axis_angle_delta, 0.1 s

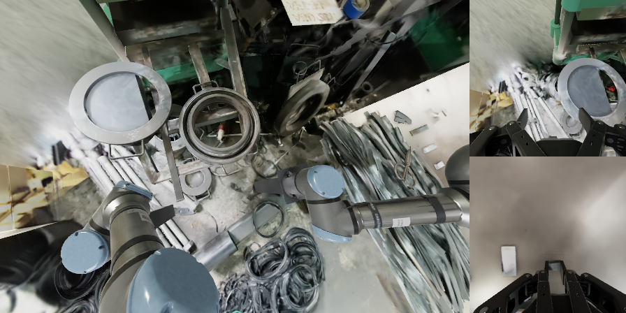R -211 -1232 34, 0 3 -100, -99 -11 0, 23. L 370 447 405, 44 -1 -90, 0 -100 1, 88. Camera 72 2 759, 16 -16 -97, -26 -96 12

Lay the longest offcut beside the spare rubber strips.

right position: -0.2 -0.1 -0.9; rotation: 0.55 0.83 0.02 0.2; gripper: 0.0
